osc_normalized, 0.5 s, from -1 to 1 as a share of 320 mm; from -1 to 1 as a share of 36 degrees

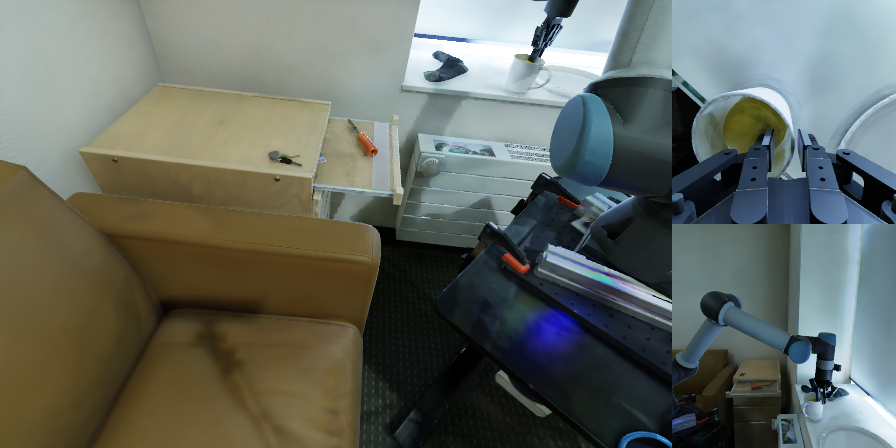R 447 -578 136, 0 7 -100, -9 -99 -7, 22. Camera 121 629 469, 47 -51 -72, -69 -72 6

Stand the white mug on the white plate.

[0.000, 0.000, -0.002, 0.000, 0.000, 0.000, 1.00]
